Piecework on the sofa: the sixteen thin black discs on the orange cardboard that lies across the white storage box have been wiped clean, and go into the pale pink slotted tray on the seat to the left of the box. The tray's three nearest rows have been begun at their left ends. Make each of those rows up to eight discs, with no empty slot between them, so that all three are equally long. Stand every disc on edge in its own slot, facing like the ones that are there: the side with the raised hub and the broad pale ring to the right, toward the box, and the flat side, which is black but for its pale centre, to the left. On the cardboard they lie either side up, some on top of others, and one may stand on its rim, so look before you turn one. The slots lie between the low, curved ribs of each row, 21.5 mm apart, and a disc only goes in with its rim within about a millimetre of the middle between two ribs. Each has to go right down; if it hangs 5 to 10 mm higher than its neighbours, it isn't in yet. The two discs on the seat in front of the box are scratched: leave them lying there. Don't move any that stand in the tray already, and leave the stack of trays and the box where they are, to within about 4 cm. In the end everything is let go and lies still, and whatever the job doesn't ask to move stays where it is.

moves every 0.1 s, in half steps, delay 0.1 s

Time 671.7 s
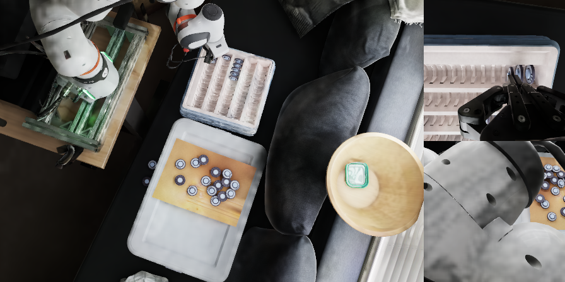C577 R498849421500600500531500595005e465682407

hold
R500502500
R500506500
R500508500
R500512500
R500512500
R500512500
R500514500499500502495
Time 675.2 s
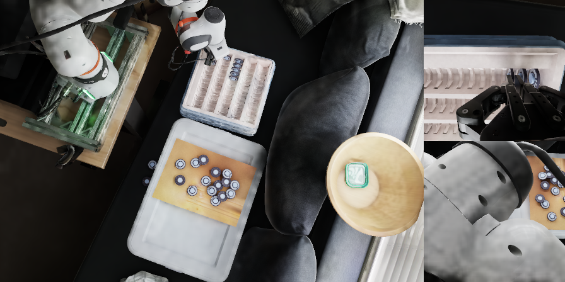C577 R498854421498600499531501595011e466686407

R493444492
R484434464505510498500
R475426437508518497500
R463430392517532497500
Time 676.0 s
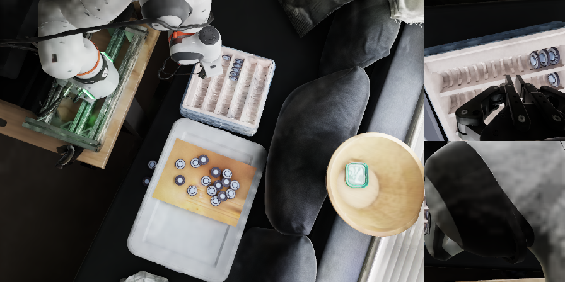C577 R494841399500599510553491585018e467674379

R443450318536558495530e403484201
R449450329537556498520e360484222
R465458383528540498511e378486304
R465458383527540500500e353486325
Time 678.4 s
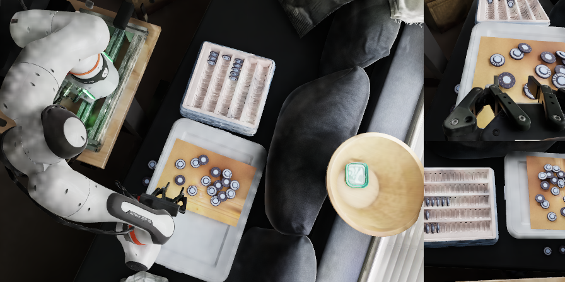C577 R464827281527563573594498467053e399694295

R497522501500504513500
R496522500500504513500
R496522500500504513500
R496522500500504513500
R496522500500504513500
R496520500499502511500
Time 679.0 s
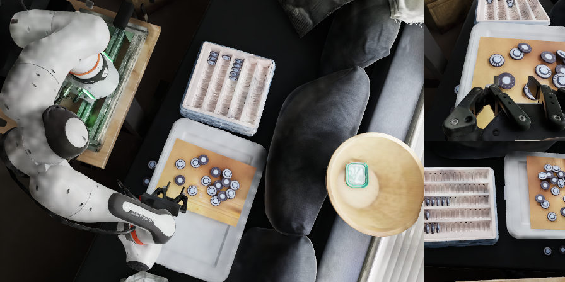C577 R465827281526563573594500466053e400695295

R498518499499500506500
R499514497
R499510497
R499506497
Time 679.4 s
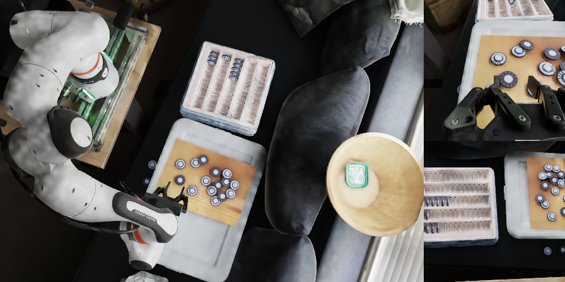C577 R464829282524564573594504466053e402696295

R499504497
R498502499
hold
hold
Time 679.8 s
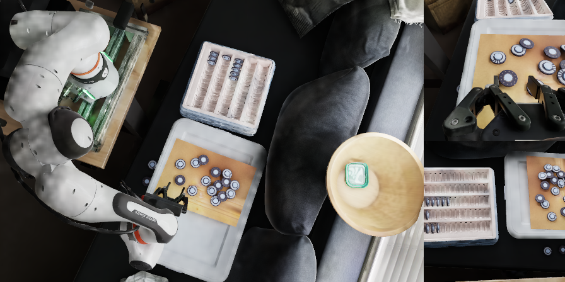C577 R464830281524564573594504466053e402696295

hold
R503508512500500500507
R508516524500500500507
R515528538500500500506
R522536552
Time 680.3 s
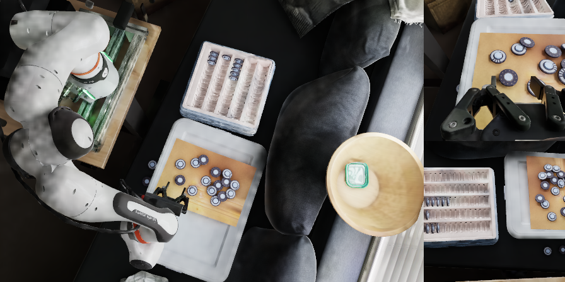C577 R465832282524564573594504466060e402697295

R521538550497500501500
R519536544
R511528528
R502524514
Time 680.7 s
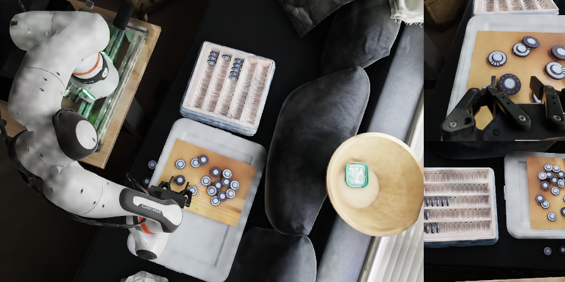C577 R467838288524565572594504466060e403699295

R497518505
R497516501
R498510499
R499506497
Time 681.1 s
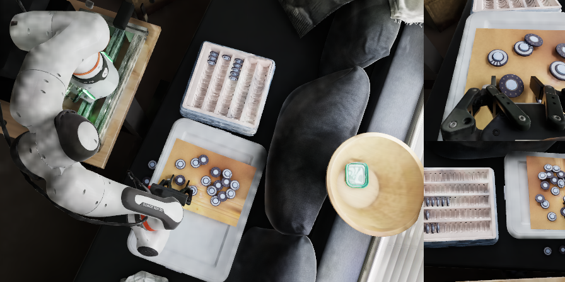C577 R468841290524565572594504465060e404701294

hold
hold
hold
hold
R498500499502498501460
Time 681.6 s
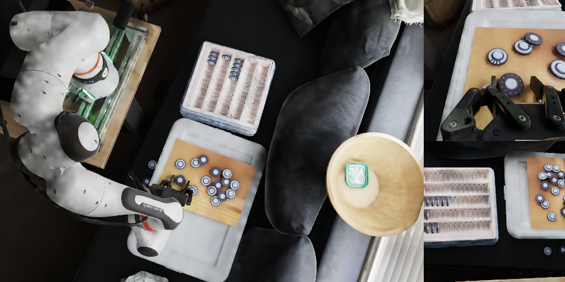C577 R468841289524565572594504465060e404702294

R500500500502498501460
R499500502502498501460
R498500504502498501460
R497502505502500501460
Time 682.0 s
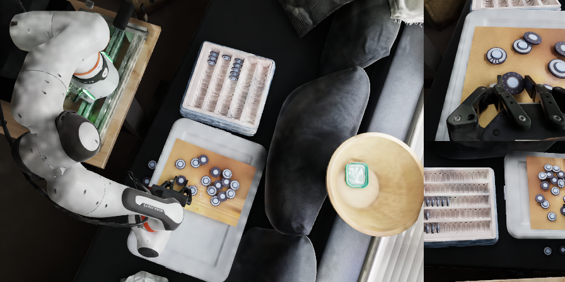C577 R468841288524565572594503465042e404702294

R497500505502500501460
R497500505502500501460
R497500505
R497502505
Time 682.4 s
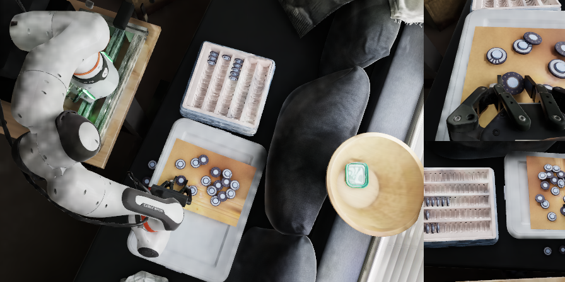C577 R468841289524565572594503466042e404702294

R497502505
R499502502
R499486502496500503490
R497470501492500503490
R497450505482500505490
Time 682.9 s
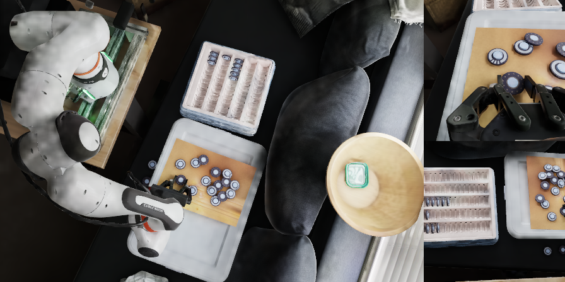C577 R468841289524565573594504466042e404700295

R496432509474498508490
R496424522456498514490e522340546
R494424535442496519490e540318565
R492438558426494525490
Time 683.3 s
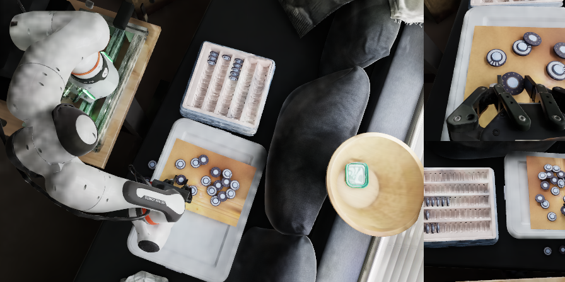C577 R469838289522574564594503465042e406692297

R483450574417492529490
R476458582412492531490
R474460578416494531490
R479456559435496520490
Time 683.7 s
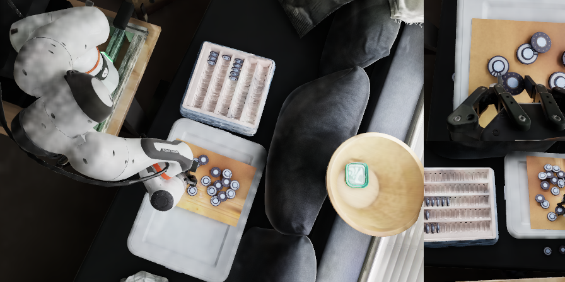C577 R469837298508595531594503467042e422674308

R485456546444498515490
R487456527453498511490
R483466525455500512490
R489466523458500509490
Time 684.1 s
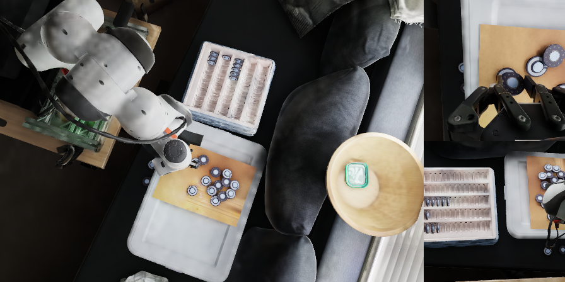C577 R468835305497600503595504469042e445667328

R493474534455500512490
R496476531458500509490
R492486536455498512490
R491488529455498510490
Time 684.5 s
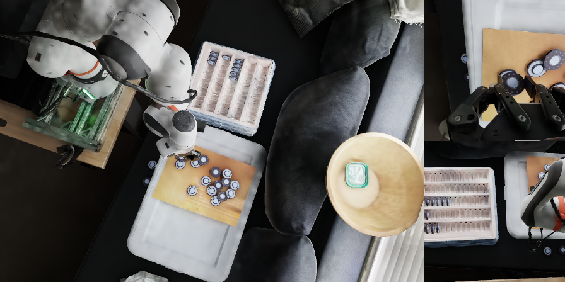C577 R469832310489597480595504469042e461669357

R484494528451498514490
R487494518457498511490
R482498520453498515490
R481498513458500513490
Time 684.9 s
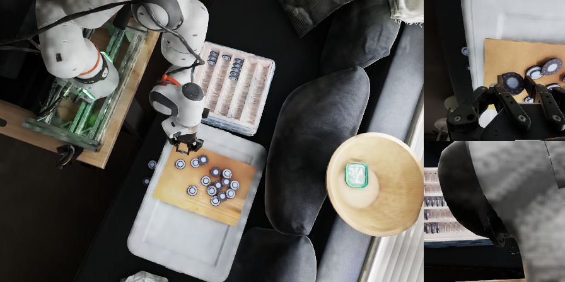C577 R470831316483590459595504470042e467678389

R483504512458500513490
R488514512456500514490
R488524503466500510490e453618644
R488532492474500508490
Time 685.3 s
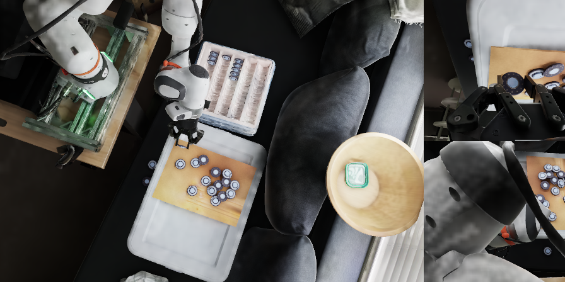C577 R469831320479580444595504470042e464689414

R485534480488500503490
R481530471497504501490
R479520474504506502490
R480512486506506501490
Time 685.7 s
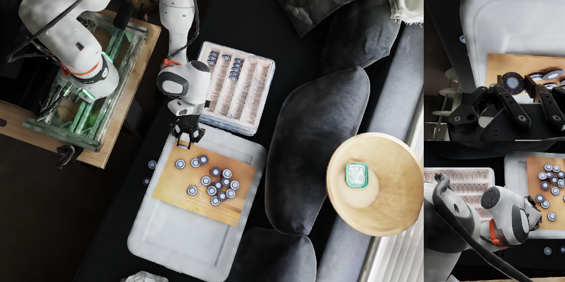C577 R470835319479574436596503472042e459700425

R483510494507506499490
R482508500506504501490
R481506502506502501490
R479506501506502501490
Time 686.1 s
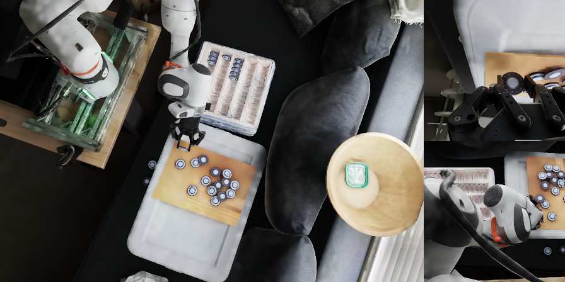C577 R470836318478574437595503470042e461701423

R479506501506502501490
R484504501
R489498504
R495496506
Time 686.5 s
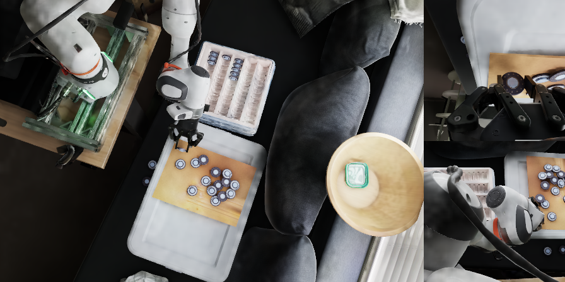C577 R468837317477575438595504469042e462701421

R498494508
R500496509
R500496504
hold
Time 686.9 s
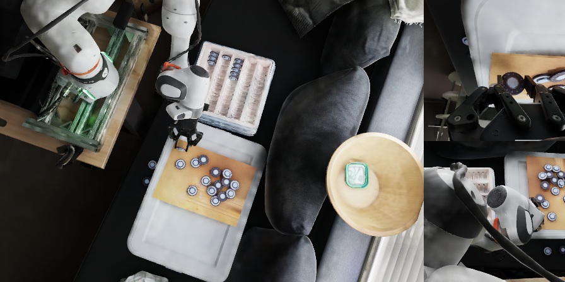C577 R468836318477576439595504469042e462699421

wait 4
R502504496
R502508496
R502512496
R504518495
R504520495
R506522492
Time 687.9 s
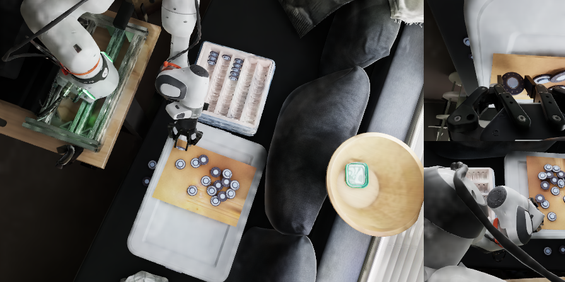C577 R467837319477576440595504470042e462699421

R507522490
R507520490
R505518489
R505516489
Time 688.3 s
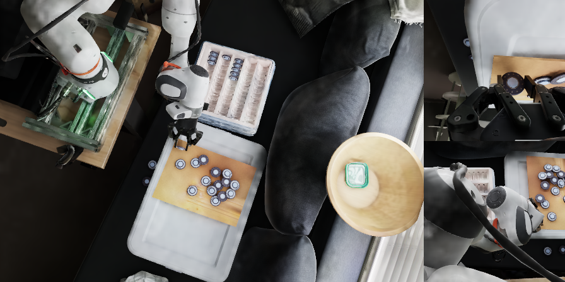C577 R467837319477576440595505470042e462699421

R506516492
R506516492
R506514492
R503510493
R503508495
